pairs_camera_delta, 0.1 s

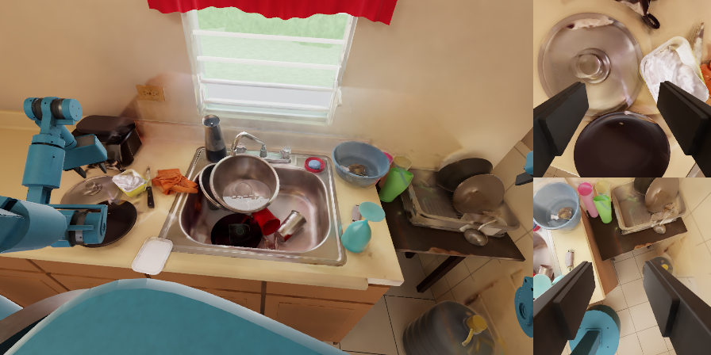R 574 12 544, 11 27 96, 92 33 -20, 40. L -604 -21 887, -10 50 86, 93 -27 27, 58. Base. Head 22 45. Camera 765, 3 -71 -70

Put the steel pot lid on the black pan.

R: position x=+0 y=+0 z=+0 grip=-1 | L: position x=-7 y=+5 z=+5 rotation rx=-1.4 ry=-0.3 rz=-0.8 grip=-1 | base forward=+0 left=+0 turn_left=+0.0
